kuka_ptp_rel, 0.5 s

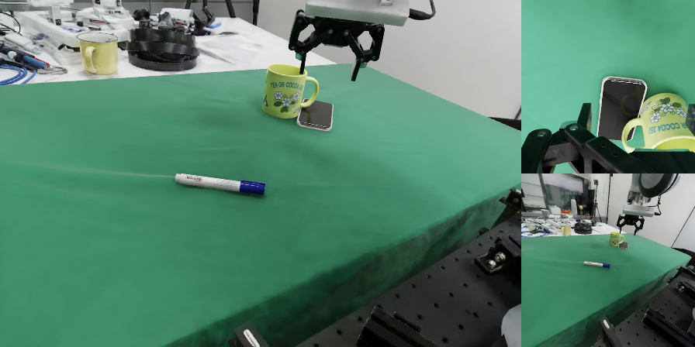R joints -16 6 2 -146 -30 164 54, 495 -117 131, 19 -19 -96, 63 77 -3, 84. Camera 38 359 315, 67 -52 -53, -55 -83 12

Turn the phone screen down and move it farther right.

PTP_REL {A1 0.42, A2 2.29, A3 -1.48, A4 1.39, A5 -1.75, A6 1.42, A7 2.83}
